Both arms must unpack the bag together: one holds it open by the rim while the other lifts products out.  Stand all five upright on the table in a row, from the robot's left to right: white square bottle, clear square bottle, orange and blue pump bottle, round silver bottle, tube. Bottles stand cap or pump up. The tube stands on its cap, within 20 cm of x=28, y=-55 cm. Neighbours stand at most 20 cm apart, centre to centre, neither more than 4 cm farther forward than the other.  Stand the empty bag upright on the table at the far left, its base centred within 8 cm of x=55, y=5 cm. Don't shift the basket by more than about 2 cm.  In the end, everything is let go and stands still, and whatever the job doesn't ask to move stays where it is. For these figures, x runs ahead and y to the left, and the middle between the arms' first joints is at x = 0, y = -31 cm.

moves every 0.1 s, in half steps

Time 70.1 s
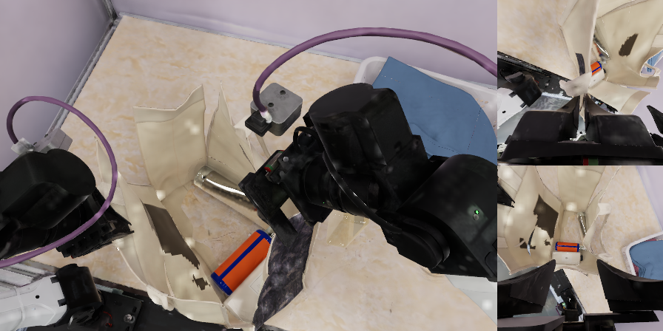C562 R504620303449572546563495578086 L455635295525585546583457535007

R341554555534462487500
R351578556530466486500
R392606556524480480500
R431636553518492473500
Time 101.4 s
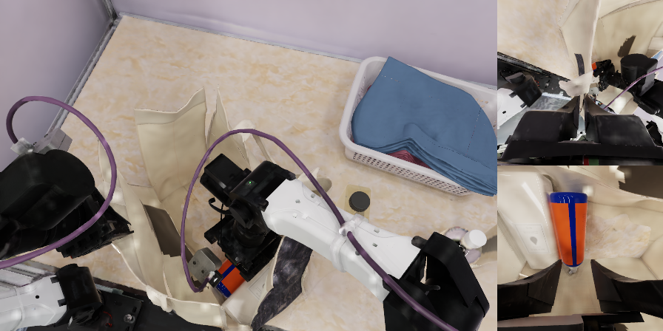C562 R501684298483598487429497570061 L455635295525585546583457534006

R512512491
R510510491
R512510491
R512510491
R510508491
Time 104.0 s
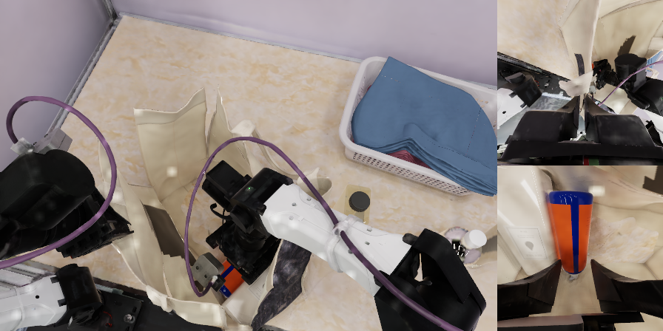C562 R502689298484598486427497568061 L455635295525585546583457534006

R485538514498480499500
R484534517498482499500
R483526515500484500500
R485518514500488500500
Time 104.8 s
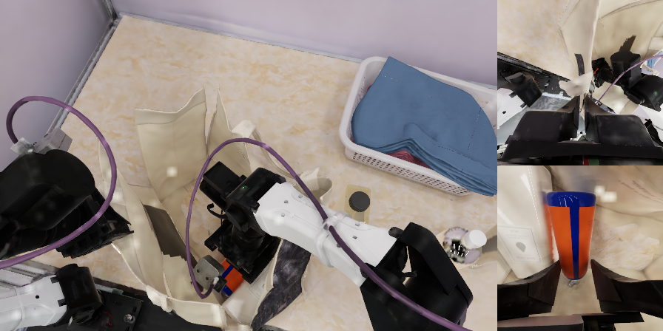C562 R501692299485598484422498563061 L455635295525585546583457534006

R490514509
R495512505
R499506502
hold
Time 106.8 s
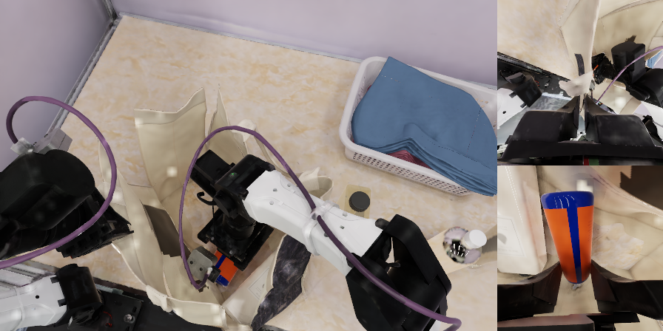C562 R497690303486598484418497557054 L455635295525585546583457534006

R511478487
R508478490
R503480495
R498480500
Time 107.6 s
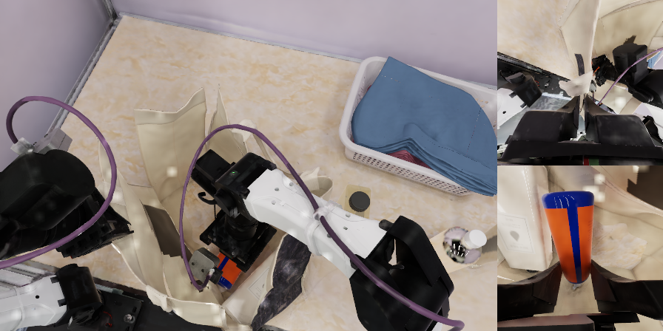C562 R498688302487598482418499557054 L455635295525585547583457534006

R498494500
hold
R500508498
R500508498
R500508498
R500508498
R500508498
R500508498
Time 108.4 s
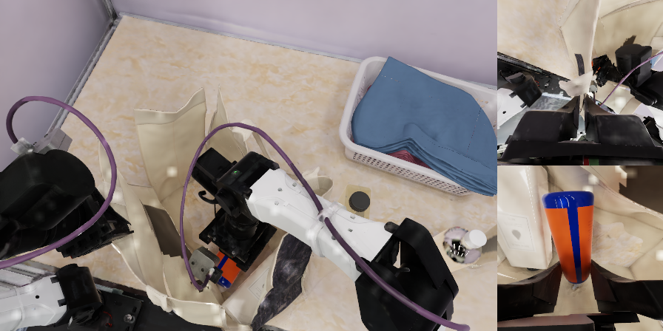C562 R498687302486598483418498557054 L455635295525585547583457534006

R502506500
R502506500
R500504500
hold
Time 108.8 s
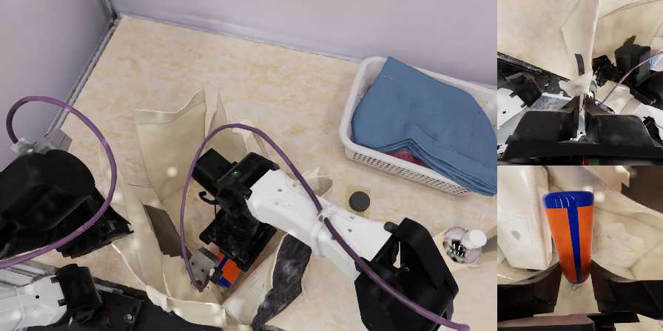C562 R498687302486598483418498557054 L455635295525585547583457534006

R499496502500502502507
R497488503499502504500
R494464508499506513500
R489442513499508519500
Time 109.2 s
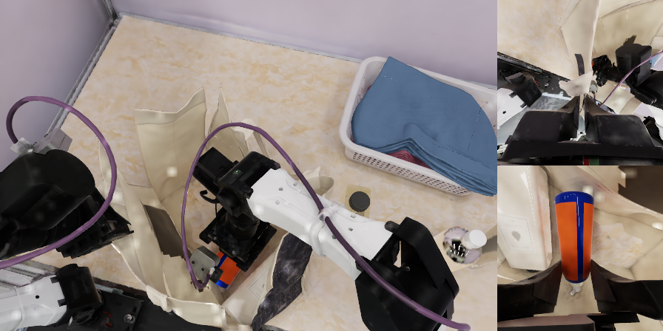C562 R498687302484597482419497558054 L455635295525585547583457534006

R484412518501510529500
R479386524503512534500
R477384522503510534500
R478396518502508531500
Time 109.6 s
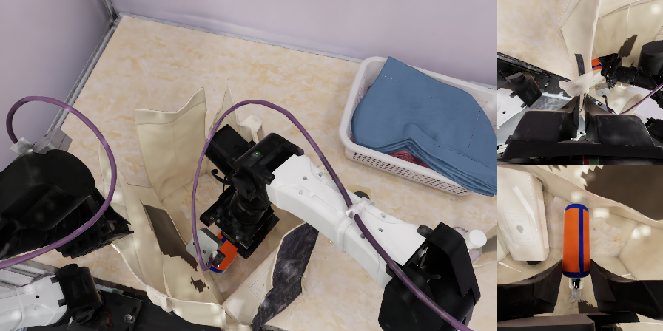C562 R496675306469594484423486562054 L455635295525585547583457534006

R485432508501504520500
R491462498499502511500
R493476496500502506500
R493478498
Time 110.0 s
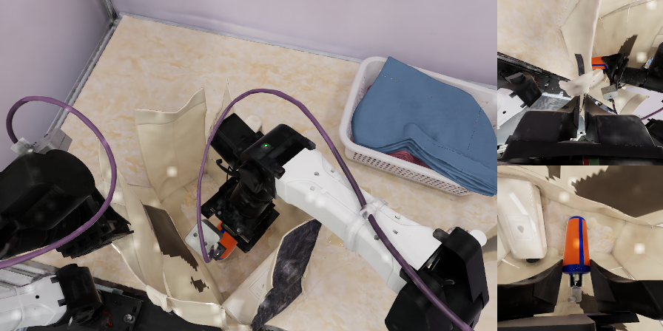C562 R495671306464592484425482563053 L455635295525585547583457534006

R496480499
R496480499
R496480501
R496482501
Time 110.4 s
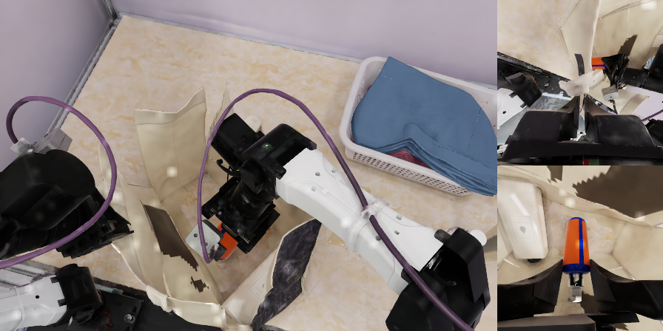C562 R495670305464592483425483563053 L455635295525585547583457534006

R495484503
R495488503
R495492505
R497498503
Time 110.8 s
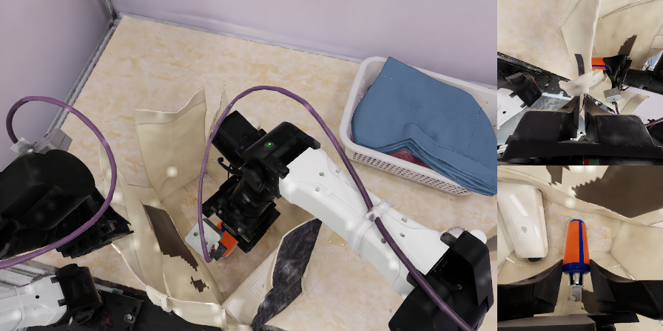C562 R495668306463591484425481564053 L455635295525585547583457534006

hold
hold
hold
R500504502
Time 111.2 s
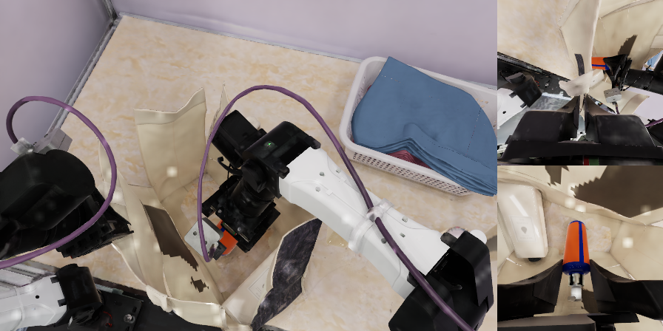C562 R495668306463591484426481564053 L455635295525585547583457534006

R499504502
hold
hold
hold
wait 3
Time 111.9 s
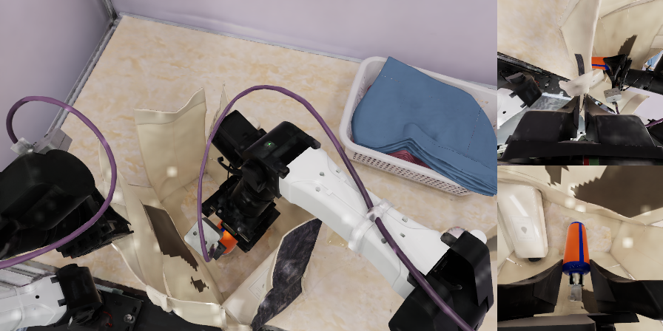C562 R495668306463591484426481564053 L455635295525585547583457534006

hold
hold
hold
hold
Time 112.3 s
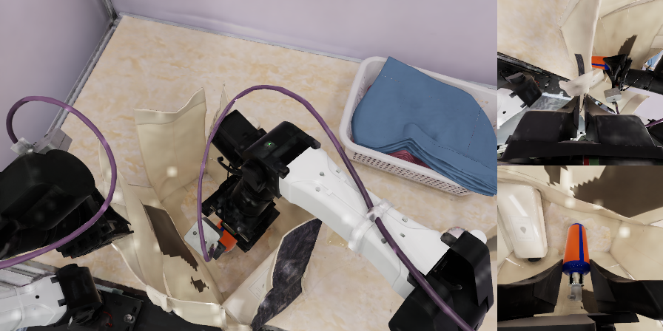C562 R495668306462591484426481564053 L455635295525585547583457534006

hold
hold
hold
hold
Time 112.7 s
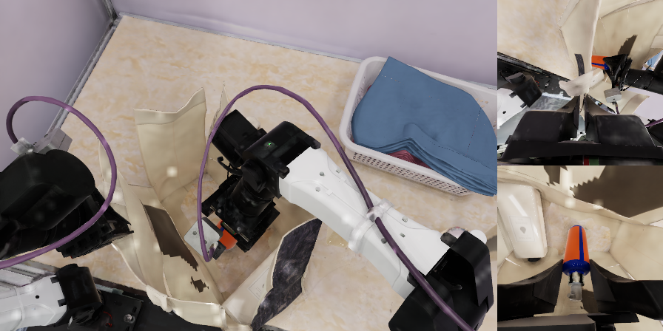C562 R495668306462591484426481564053 L455635295525585547583457534006

hold
hold
hold
hold
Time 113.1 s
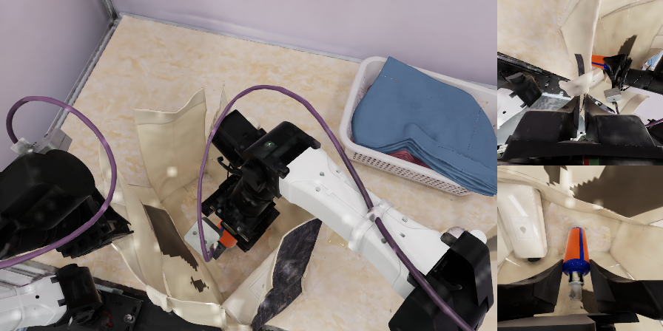C562 R495668306462591484426481564053 L455635295525585547583457534006

hold
hold
hold
hold
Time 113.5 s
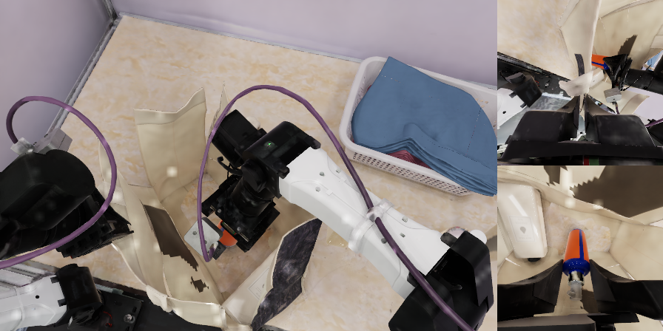C562 R495668306462591484426481564053 L455635295525585547583457534006

hold
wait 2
R498488500506502500490
R494472501515504502490
R483430504537514509490
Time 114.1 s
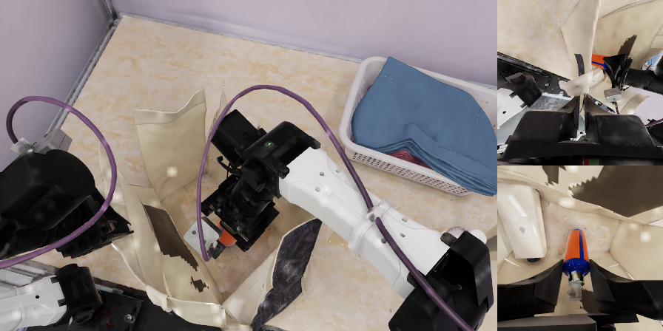C562 R494668306462591486426479564052 L455635295525585547583457534006

R474388504558522516490
R468334504574538533490
R462296514585552549490
R484280527563576560490
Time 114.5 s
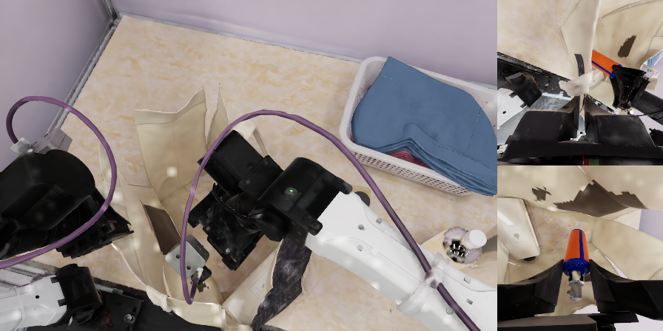C562 R489649302451586516438453563052 L455635295525585547583457534006

R505280538536592567490
R529288542502600572490
R543286539484602574490
R559280528474600579490
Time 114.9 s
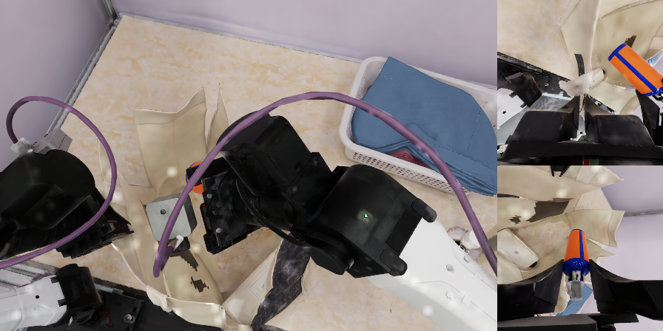C562 R489620304438568539484440578052 L455635295525585547583457534006

R573288519466598579490
R609340514460600570490
R638392515455600559490
R671458517452602545490
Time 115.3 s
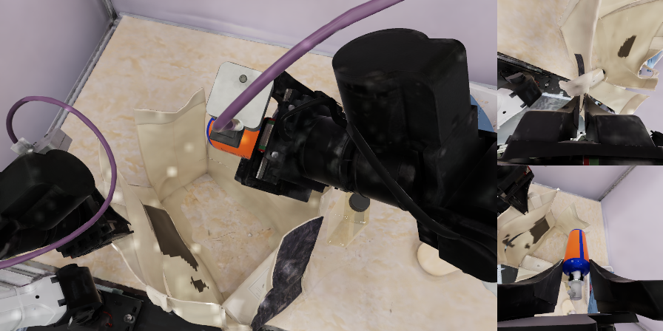C562 R504593307439555556539459583052 L455635295525585547583457534006

R694488515455604536490
R703488511466606535490
R708476505474610537490
R701486503480610534490
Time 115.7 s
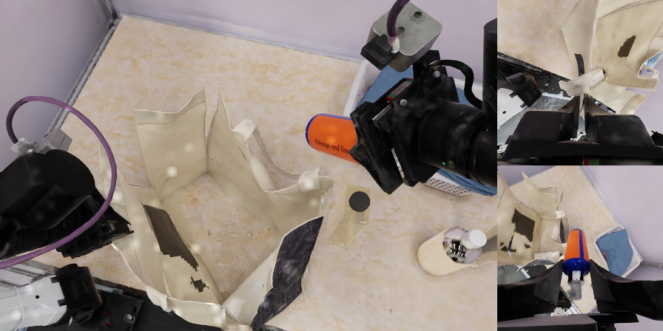C562 R536594310464563569581485557052 L455635295525585547583457534006

R691504505479610530490
R655556502467594515490
R630602498453576504490
R602648495437558497490
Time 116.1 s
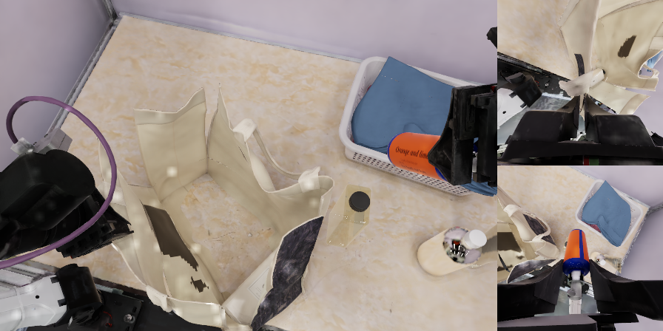C562 R561604310491577564599498515052 L455635295525585547583457534006

R589668492431546495490
R569664497433534494490
R552662501434524494490
R530658505436514493490
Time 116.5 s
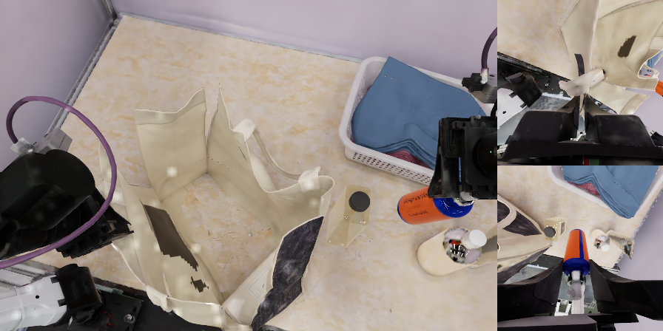C562 R571630308499595531600501500052 L455635295525585547583457534006

R519656503439508495490
R514638505451506494490
R514626505461504491490
R515610500473504490490
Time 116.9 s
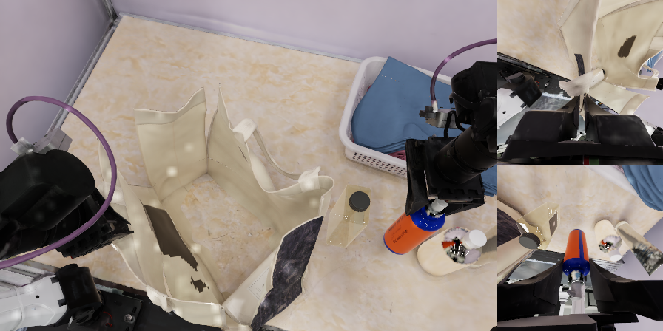C562 R571652309498600505600502499052 L455635295525585547583457534006

R514600497479502491490
R515592494483502490490
R513588493485502489490
R515576492485502489490
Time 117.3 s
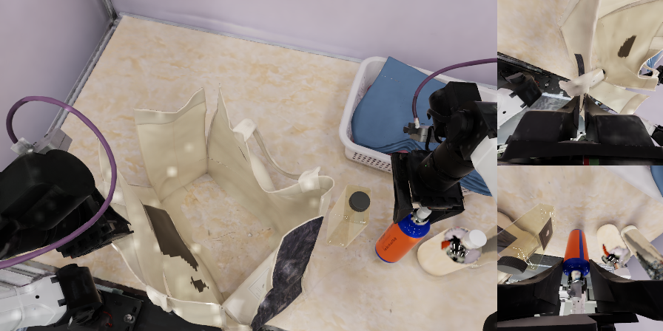C562 R571665310498600499600502499052 L455635295525585547583457534006

R514566490487502489490
R516548490487502489490
R515538484487502491490
R515526480487502489490
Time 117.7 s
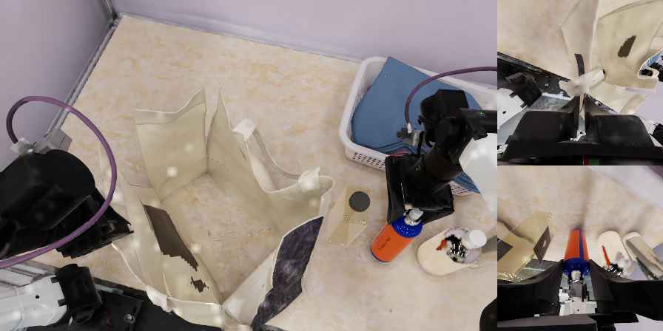C562 R571670311498600499600502499052 L455635295525585547583457534006

R514520476487502489490
R514518474487502489490
R515518471485502489490
R515518471485502489490
R515518471485502489490
R514518472485502489490
R514518474487502491490
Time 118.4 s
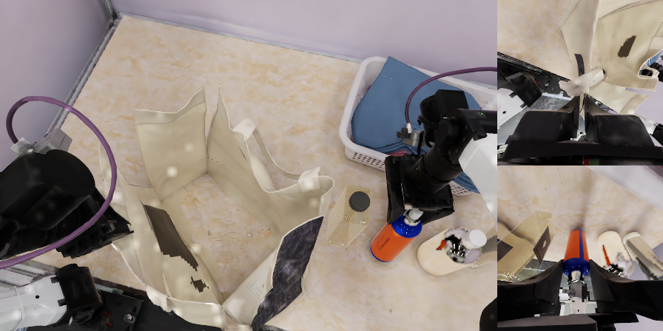C562 R571671311498600499600502498052 L455635295525585547583457534006

R514518476487502491490
R513516476496502491490
R513514476503500489490
R511514477510500489490
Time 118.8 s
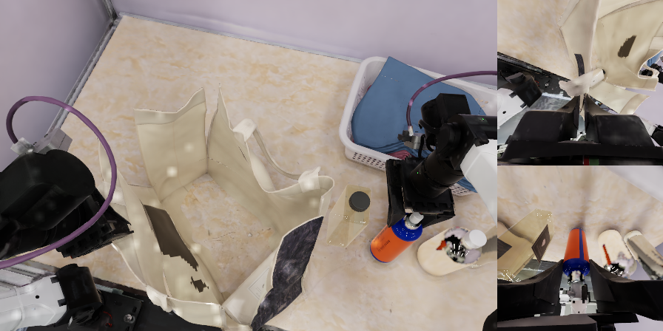C562 R571671310498600501600502498052 L455635295525585547583457534006

R512512483514500490490
R510510489518500489490
R509510496520502489490
R510510499516502490490
